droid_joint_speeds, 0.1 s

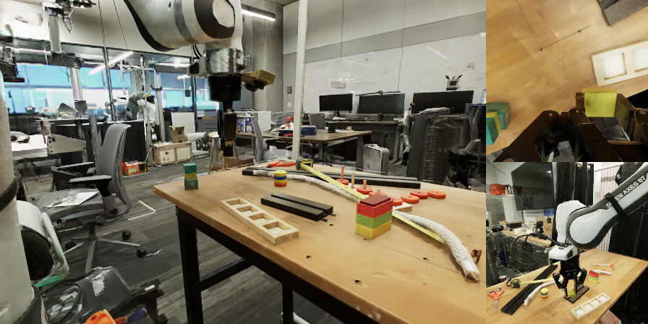R joints 8 -8 15 -136 3 128 -132, 439 182 129, 0 -1 -100, -47 -88 0, 32. Camera 64 -313 227, 64 74 -20, 76 -65 -3

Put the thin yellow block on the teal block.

[0.09, 0.10, 0.10, 0.11, -0.03, -0.01, 0.13, 1.00]
